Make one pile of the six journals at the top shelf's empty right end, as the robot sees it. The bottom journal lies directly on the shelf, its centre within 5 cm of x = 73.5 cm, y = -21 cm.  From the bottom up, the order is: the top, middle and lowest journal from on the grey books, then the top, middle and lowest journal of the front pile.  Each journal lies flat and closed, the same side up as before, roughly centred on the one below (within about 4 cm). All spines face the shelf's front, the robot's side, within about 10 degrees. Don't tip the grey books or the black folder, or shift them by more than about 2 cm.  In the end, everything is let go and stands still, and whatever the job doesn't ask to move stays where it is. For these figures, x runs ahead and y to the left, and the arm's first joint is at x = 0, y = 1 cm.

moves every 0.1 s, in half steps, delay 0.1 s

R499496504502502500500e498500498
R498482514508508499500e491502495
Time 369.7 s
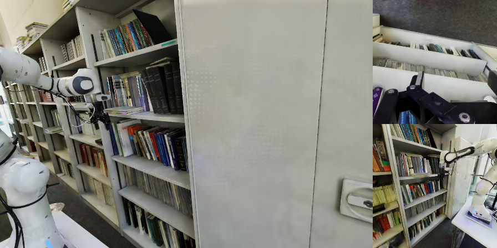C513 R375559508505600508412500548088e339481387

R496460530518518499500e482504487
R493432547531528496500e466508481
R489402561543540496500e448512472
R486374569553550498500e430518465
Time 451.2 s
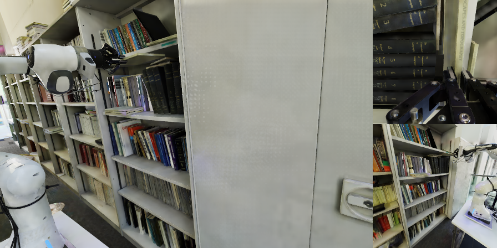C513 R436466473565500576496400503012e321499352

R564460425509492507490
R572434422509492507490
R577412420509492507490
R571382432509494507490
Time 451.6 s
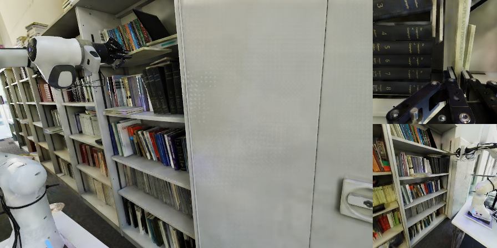C513 R445460464564500577496400503012e325498350

R565364443509494507490
R557374456509496507490
R554390462507498507490
R545430468507500509490
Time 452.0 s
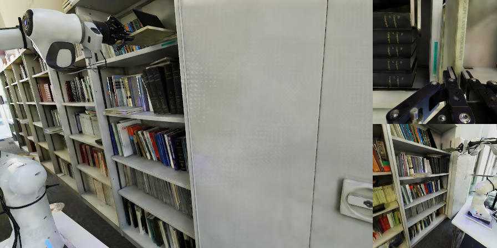C513 R451442460562498578494400502012e328496352

R537462471506500511490
R526484474506500511490
R521492471508498511490
R515494468508498511490
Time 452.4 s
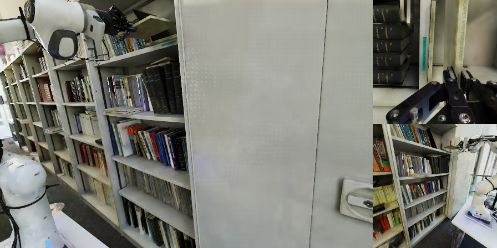C513 R454438460563499578494400503012e330493355

R513494466510498512490
R508494471509498509490
R501496482505498507490
R493498493
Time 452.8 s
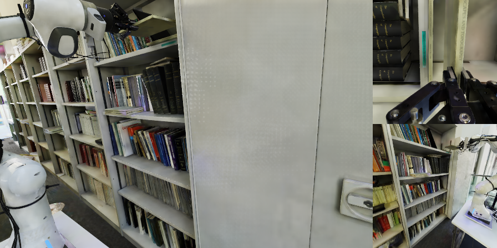C513 R456438456563499578498400500012e330493355

R491500503
R495502505
R497502506
R497502506
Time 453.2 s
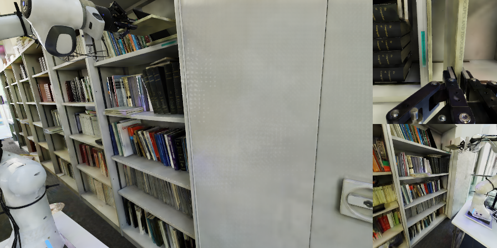C513 R456437455562499578499400499012e330494354

R499502504
Re507502493
hold
hold
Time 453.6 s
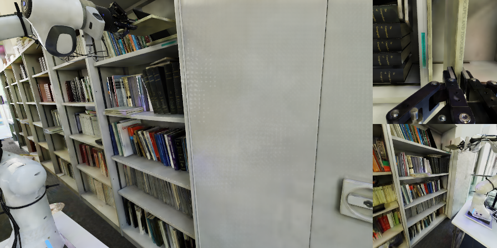C513 R455437456562500578499400500012e330494354

hold
R503502496
R501500496
hold
